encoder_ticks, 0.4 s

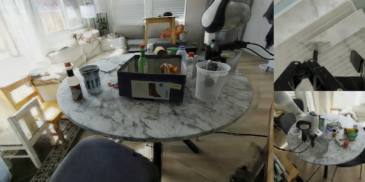R joints -13 18 -11 -138 11 148 3, 411 -185 18, -13 9 -99, 60 80 0, 61. Camera 245 569 339, 59 -64 -49, -76 -65 -6
1905,2258,1920,478,2175,3730,2084,61

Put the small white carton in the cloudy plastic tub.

1898,2262,1914,490,2183,3708,2084,62
